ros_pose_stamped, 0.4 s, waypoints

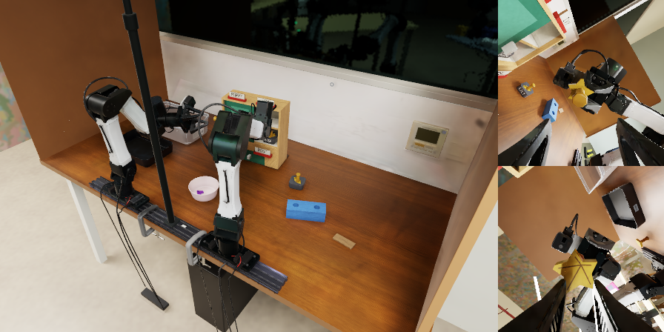R 331 9 275, 3 99 -13, -52 -10 -85, 27. L 313 104 266, 41 -91 11, -47 -10 88, 61. Camera -598 -742 901, 67 47 -57, 57 -82 -1
right_pose: {position: {x: 0.3312, y: 0.0088, z: 0.2748}, orientation: {x: -0.722, y: 0.212, z: 0.167, w: 0.637}}
right_gripper: {position: 0.0272}
left_pose: {position: {x: 0.3133, y: 0.1042, z: 0.2664}, orientation: {x: 0.666, y: -0.021, z: 0.327, w: 0.670}}
left_gripper: {position: 0.0610}

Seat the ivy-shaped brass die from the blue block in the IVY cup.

right_pose: {position: {x: 0.3313, y: 0.0089, z: 0.2750}, orientation: {x: -0.722, y: 0.211, z: 0.166, w: 0.638}}
right_gripper: {position: 0.0000}
left_pose: {position: {x: 0.3286, y: 0.0757, z: 0.2688}, orientation: {x: 0.662, y: -0.036, z: 0.335, w: 0.670}}
left_gripper: {position: 0.0598}
